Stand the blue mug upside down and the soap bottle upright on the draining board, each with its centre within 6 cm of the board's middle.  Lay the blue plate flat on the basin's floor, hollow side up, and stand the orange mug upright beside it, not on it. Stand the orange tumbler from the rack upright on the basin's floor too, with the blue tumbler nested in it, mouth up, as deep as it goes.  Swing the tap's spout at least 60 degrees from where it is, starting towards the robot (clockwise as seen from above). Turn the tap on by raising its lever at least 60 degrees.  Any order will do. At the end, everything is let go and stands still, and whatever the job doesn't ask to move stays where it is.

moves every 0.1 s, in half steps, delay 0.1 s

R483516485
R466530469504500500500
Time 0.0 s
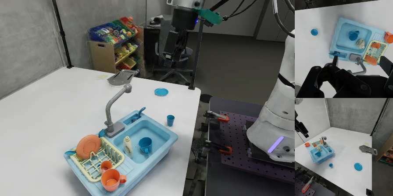C535 R519562384481597488456481412088e638461351

R452548450
R447560434504502498500
R446564427504504498500
R448564430504504498500
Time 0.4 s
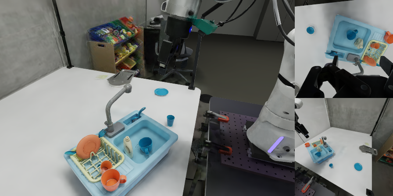C535 R513567378481598491457484411088e632460353

R448564430504504500500
R447562432504504500500
R462546449
R460546449502504500495
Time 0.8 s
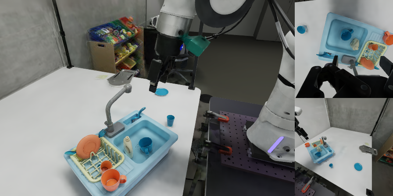C535 R506576368481598495457487411088e622457354

R454544448502504500495
R447550439504504500500
R458540452
R456546450
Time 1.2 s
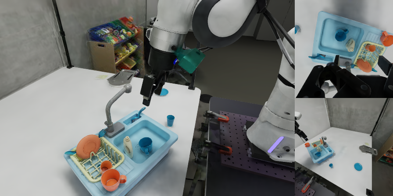C535 R501583361480598497456488411083e613457354

R452548448504504498500
R447554441504504498500
R456542452
R454546452502504498500
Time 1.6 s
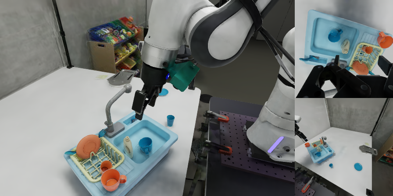C535 R496589353481598499455491411083e602457355

R450548454504504498500
R444554447506504500500
R455544458
R454548454
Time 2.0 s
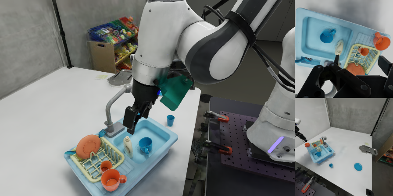C535 R491596345481598502455493411083e592459356

R450550450502504498500
R445556439
R456544450502502498500
R454550450504502498495
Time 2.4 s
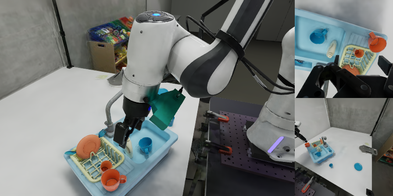C535 R485602338481598504454495411083e581462358

R452552452506504498495
R446556447508504499495
R457546458506504498500
R459546463506504498500
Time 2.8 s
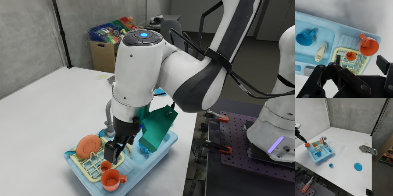C535 R480608331481598505454495411078e572466357

R462542471508504499500
R464538475508504499500
R468536475508504499500
R472530480508502499500
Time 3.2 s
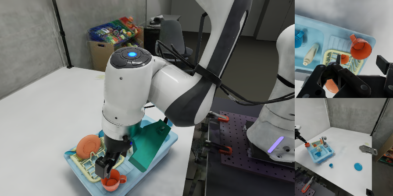C535 R475614324481598506453496412077e563472354

R477524488506502498500
R484522497506502498500
R490522501506502498500
R494522504506502498500
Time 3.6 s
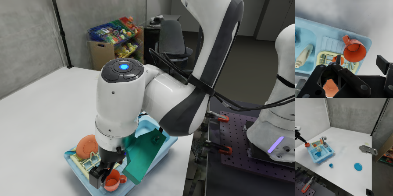C535 R472617321481598507453497412077e560475352

R496522504506502498500
R496522502506502498500
R496518502506502498500
R496514504
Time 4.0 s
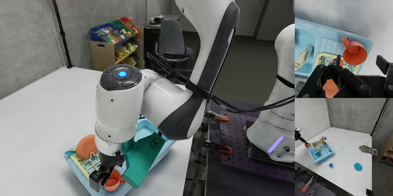C535 R472620321482598508453498412077e558476352

R496508506
R495504508
R495502508
R495502508
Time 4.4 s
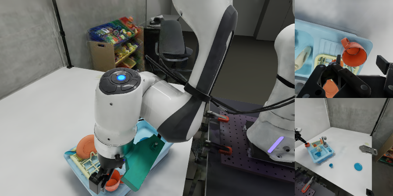C535 R472622320482598508453498412077e557477351

R498502506
R500502504
hold
hold
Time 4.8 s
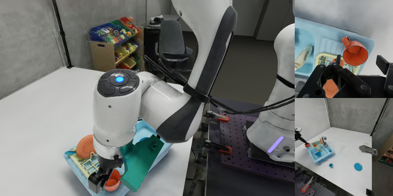C535 R472622321482598510452500412077e557477350

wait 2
R496512500
R492524501
R490534501
R490538501
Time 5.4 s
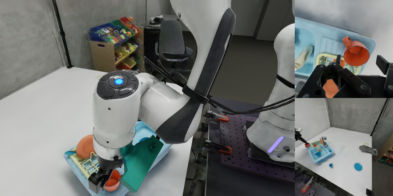C535 R471623322483598511452501412077e556478350

R492534497
R492528495
R493518493
R495512494
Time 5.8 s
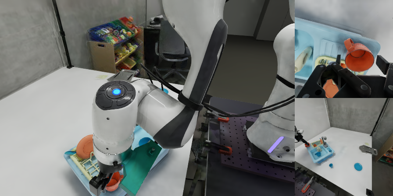C535 R471628323484598512452503412077e553481349

R495506494496500504460
R495502494496500504460
R497500492496500504460
R497500492496498504460
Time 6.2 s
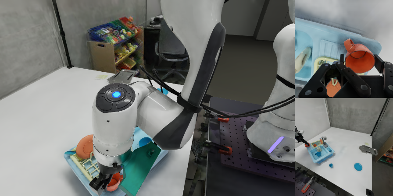C535 R471629323483598512451503413062e552482349

R499500492496498504460
R500502496496500502460
R502502498498500502460
R504502498
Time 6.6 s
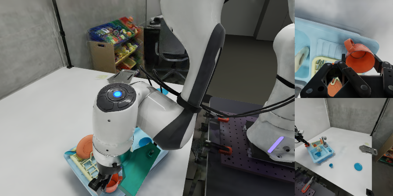C535 R470629322482598511452501412059e552482349

R506502500
R506502500
R506502500
R525476508500502498490
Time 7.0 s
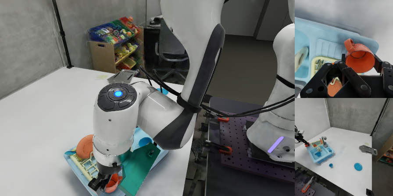C535 R469629322481598510452500412059e552482349

R543450518500504498490
R561440539500514498490
R574434558500524500490
R580434573500532500490
R584440581498536498490
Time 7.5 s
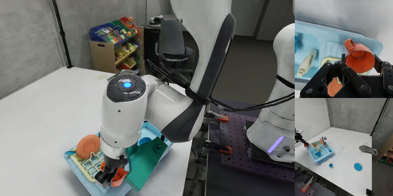C535 R475625326482598512447500415059e557477350

R584444581498536498490
R582446581498536500490
R563456559498528500490
R557462563498530500490
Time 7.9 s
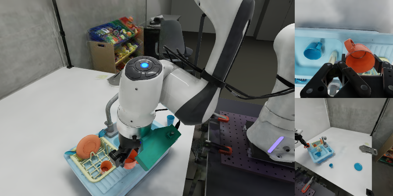C535 R485619337485598515433501426059e565470353

R552468570498534500490
R548472574498534500490
R541480586498536500490
R533488591498538500490
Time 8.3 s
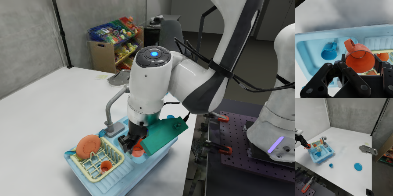C535 R491617346487598517422501437059e571467355

R525494588498538500490
R519504588498536500490
R513512587498536500490
R511520589498536500490
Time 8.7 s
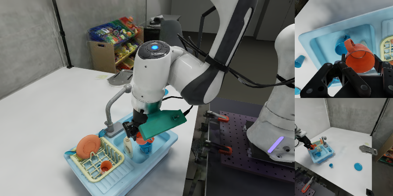C535 R494618360490598519412501452059e572466358

R507518565498528500490
R503528564498526500490
R497534566498528500490
R492540578498532500490
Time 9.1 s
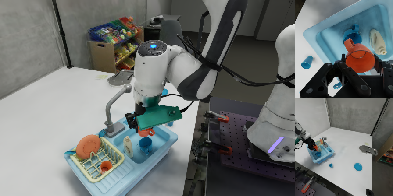C535 R496621371493598520406500465059e570467360

R489532565498526500490
R487544565498524500490
R487552559498522500490
R488552553498520500490
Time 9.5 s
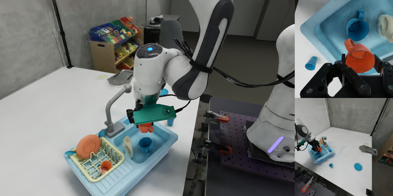C535 R496626381495598521402500478059e565471363

R487558541498516498490
R488556527498512498490
R487552517500508500490
R489546513500506500490
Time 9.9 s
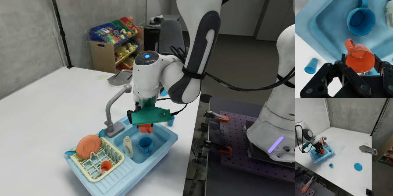C535 R496634386497598521401500485059e558476364

R491538509
R492530505
R494524504
R494520502
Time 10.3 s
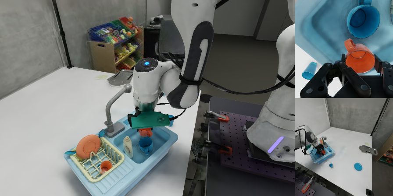C535 R496639388497598520401500487059e554480364

R496520502
R496520502
R496516502
R494510502
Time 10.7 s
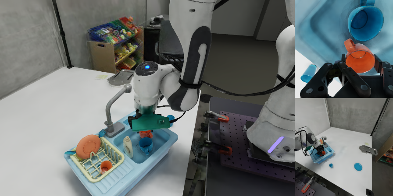C535 R496642387497598520401500487059e552482363

R492504501
R492502503
R492500503
R494500504
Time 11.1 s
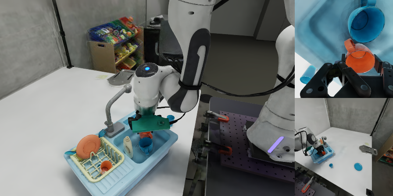C535 R496643387497598520401500487059e551483363

R496500502
hold
hold
hold
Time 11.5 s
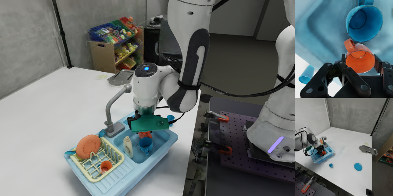C535 R495643388497598521401500487059e551483363

hold
R498506502
R496514502
R496514502500500498514
R496512502500502498510
R498506500500502500510
R498502498498502500505
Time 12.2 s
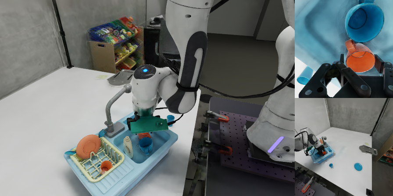C535 R495645388497598521401500487064e550484363

hold
hold
hold
hold
hold
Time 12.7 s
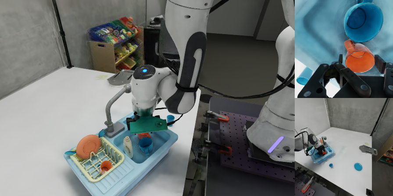C535 R494645388497598521401500487069e549485363

hold
hold
R517472493498494498500
R530444482498490498500
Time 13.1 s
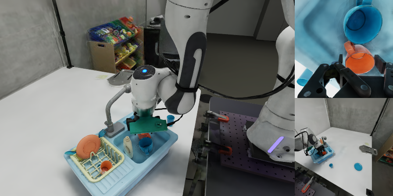C535 R494645387498598521401500488069e549485363

R531416460494474498495
R531392440490460495495
R530380430488452495491
R528376428489448493500
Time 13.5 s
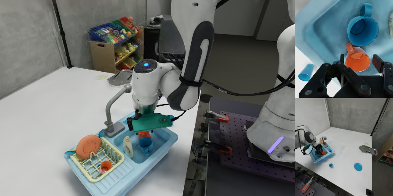C535 R495638382497598517403502476064e556478364

R519388433489446493492
R509402437489444493500
R484430445487444493491
R460452451487444493495
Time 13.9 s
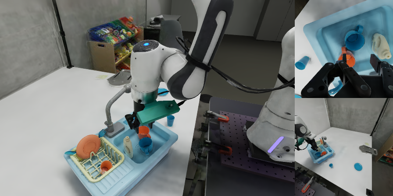C535 R495623371497599510413502451055e568469366

R443480465488452495489
R434498477492462495494
R437514485494470498495
R443522489494476496500
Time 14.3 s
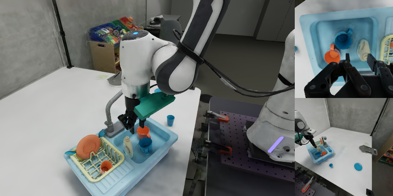C535 R489617366498600504425501434043e570468367

R451524490494482496500
R458520493494486498500
R468522493496490498500
R478522496498492498500
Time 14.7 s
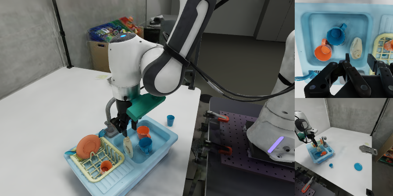C535 R482619364499600502433501426044e564472369

R484524497498492498500
R486526497498492500500
R486526497498492500500
R488522497498494500500
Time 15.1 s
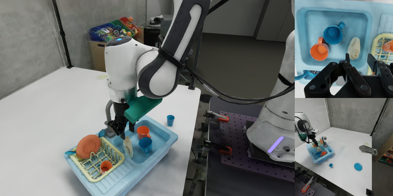C535 R480622363500600500435500424044e562474370

R488516499
R490512499
R492508499
R494506500
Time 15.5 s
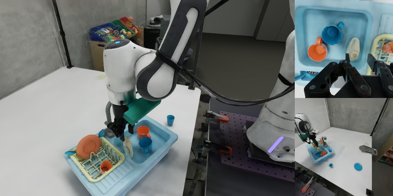C535 R480624363501600500437500423044e560475371

R494506502
R494506502
R496504502
R496504502
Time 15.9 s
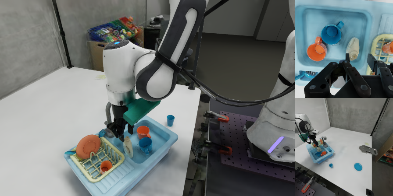C535 R479624363501600500437500422044e560476371

hold
hold
hold
hold
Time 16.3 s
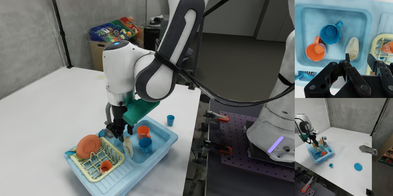C535 R479624363500600499437500422044e559476371

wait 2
R500510504
R498522506
R500530506
R500534504
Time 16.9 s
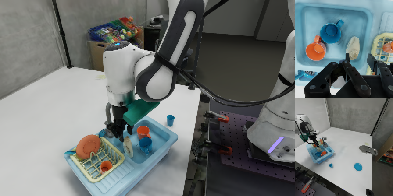C535 R479625364500600499437500422044e559477371

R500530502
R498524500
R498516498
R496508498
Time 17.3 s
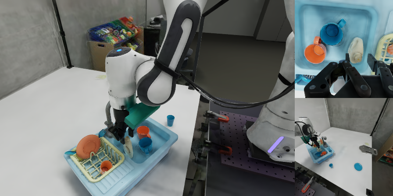C535 R479630365500600499437499422044e556479372

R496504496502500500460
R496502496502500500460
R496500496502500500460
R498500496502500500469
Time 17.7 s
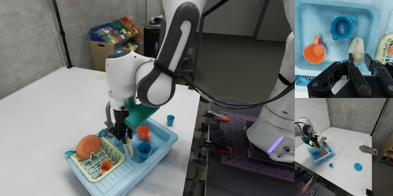C535 R479631365500600499437499422031e556479372

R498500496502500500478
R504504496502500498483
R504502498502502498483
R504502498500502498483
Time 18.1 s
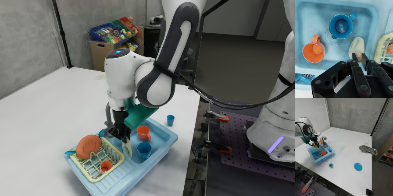C535 R478630364500600500438499421017e556479372

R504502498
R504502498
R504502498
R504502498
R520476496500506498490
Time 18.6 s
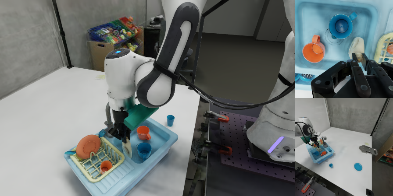C535 R478630364500600500438500422017e556479371

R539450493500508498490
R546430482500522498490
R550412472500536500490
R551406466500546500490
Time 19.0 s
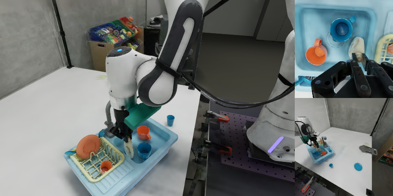C535 R480628363500600500433500426017e558477370

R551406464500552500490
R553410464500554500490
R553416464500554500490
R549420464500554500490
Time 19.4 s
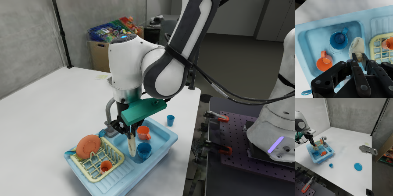C535 R485618358500600500416500445017e566470366

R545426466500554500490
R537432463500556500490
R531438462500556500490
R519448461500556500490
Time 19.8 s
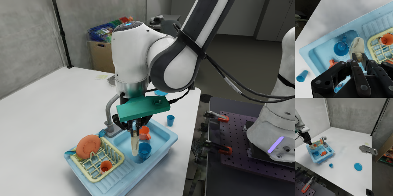C535 R488610353500600500406500466017e573466362

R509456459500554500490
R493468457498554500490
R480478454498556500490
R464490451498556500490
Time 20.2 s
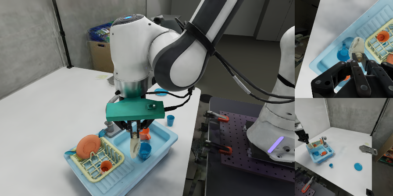C535 R489605346500600501400500497017e577464359

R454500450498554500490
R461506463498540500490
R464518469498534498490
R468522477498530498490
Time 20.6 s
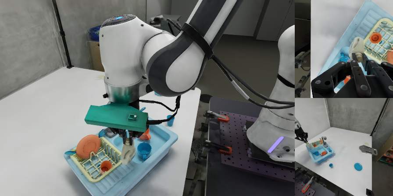C535 R484605340499600501402499520017e574465357

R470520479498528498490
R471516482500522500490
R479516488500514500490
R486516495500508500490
